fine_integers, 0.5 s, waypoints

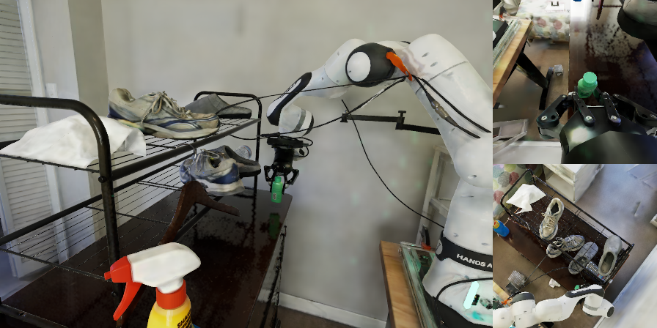R 504 -256 70, -5 68 -73, 100 7 -1, 38. Camera 293 682 443, 33 -90 -28, -93 -35 5
50364,-25584,7036,-17160,-18237,-6651,3774

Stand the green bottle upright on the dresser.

51246,-25127,5619,-17080,-17745,-7259,19
